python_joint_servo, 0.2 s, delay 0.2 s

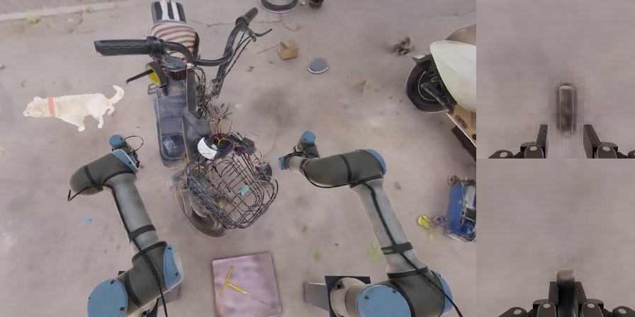R joints -76 -178 -60 -31 91 95, 741 -333 61, -1 0 -100, -99 -15 1, 17. L joints -57 -182 -52 -37 89 -84, 704 676 46, -1 0 -100, 89 45 0, 37. Camera 77 21 1467, 43 1 -90, 2 -100 0
right.servo_j([-1.335, -3.113, -1.049, -0.540, 1.595, 1.661])
right.gripper.move(0.017)
left.servo_j([-0.995, -3.182, -0.901, -0.651, 1.553, -1.467])
left.gripper.move(0.037)

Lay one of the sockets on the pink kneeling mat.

right.servo_j([-1.335, -3.095, -1.063, -0.540, 1.595, 1.661])
right.gripper.move(0.000)
left.gripper.move(0.036)
